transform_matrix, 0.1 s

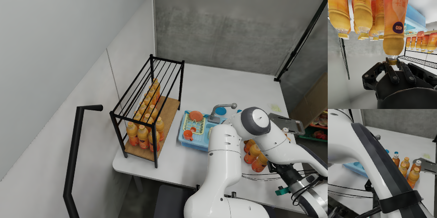R 370 -306 289, 90 42 -11, -42 91 -2, 31. Camera -149 173 1152, 65 9 -76, 13 -99 0
matrix: -0.087 -0.421 0.903 0.370 -0.064 0.907 0.417 -0.306 -0.994 -0.022 -0.106 0.289; gripper: 0.031

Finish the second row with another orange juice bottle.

matrix: -0.123 -0.357 0.926 0.362 -0.044 0.934 0.354 -0.352 -0.991 0.003 -0.131 0.273; gripper: 0.000
